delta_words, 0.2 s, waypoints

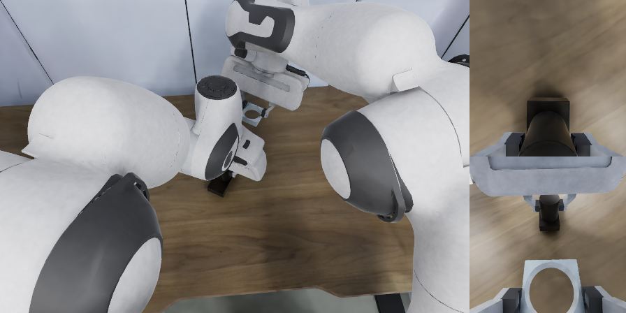R 48 692 549, -24 86 -44, -88 -1 47, 45. L -27 747 412, 1 100 -1, 90 -2 -44, 36. Camera 803, 0 86 51, 100 0 0

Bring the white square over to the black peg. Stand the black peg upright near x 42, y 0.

R left 2 down 6 away 3 tipnear 1 ccw 2 tipright 1 close 13 L right 7 down 5 away 3 ccw 1 tipleft 1 close 14
